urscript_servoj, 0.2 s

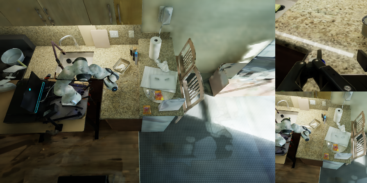R joints -11 38 18 -129 68 126 20, 413 239 85, -20 84 -50, 97 23 1, 66. Camera 601 -813 1644, 8 45 -89, 99 -17 0
servoj([-0.1904, 0.6568, 0.3063, -2.2519, 1.1810, 2.2071, 0.3542])
rq_move(65)

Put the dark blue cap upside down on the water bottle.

servoj([-0.2400, 0.7140, 0.2958, -2.2667, 1.1877, 2.1677, 0.2784])
rq_move(64)
